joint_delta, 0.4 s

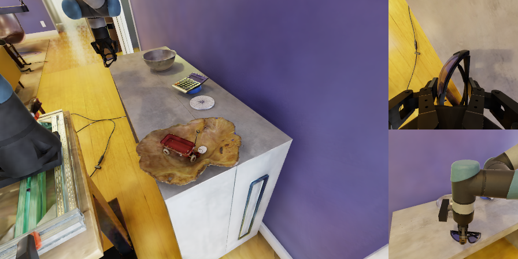R joints -130 -51 88 -126 -90 -8, 337 604 94, -1 -1 -100, 85 -53 0, 44. Camera 222 -532 438, 36 67 -65, 86 -51 -6

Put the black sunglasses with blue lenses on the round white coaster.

R500481492522500500460
